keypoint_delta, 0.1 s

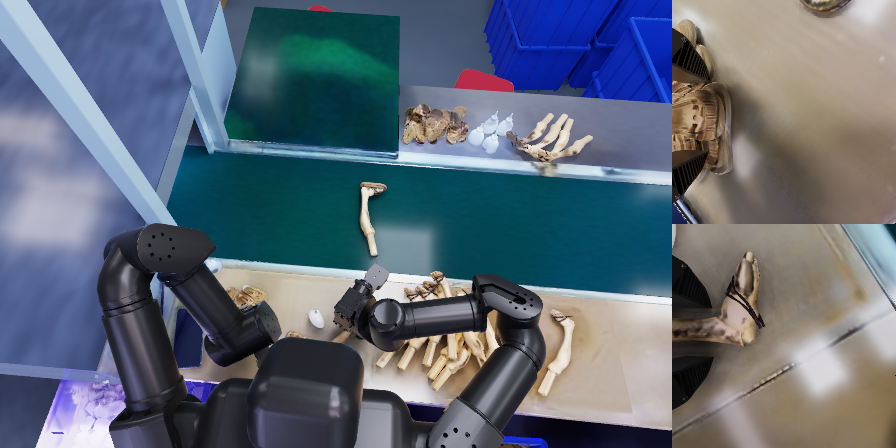R 59 1139 292, 1 100 0, 81 -1 -59, 40. L -235 1131 305, -28 91 31, -83 -7 -55, 57. Camera 1158, 1 88 47, 100 -2 0

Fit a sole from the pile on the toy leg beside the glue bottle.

R500500500504500498497500503 L500504501499500501498500502
